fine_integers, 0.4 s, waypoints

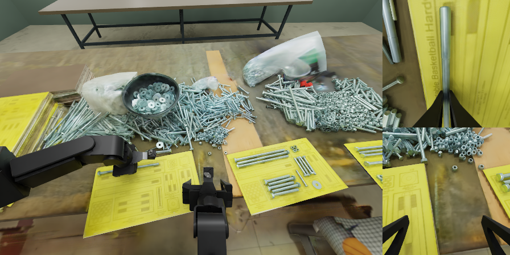R 435 -249 54, 76 -3 -64, -2 -100 2, 99. L 502 22 25, 9 0 -100, -98 -17 -9, 8. Camera 287 -205 557, 60 1 -80, 0 -100 -1
43515,-24870,5424,28206,-154,13105,9924,50167,2243,2499,-23560,19830,-1086,819

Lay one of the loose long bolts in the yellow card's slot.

43515,-24870,5424,28206,-154,13105,9924,50798,2361,2891,-23467,19638,-1244,0
